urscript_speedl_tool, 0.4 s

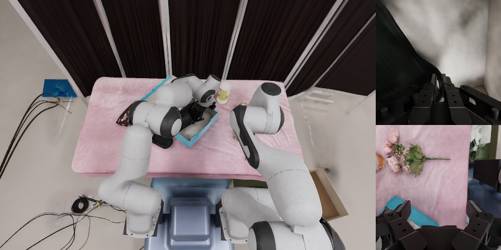R 288 911 464, -2 100 3, -7 3 -100, 85. L 42 1175 654, -37 87 -33, 52 -11 -85, 8. Camera 1230, 1 88 47, 100 -1 0

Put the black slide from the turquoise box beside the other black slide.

speedl(in_tool([0.000, 0.000, 0.000, 0.00, 0.00, 0.00]), a=5) # right
rq_move(0) # right
speedl(in_tool([-0.026, 0.011, -0.052, 0.00, 0.00, 0.00]), a=5) # left
rq_move(255) # left
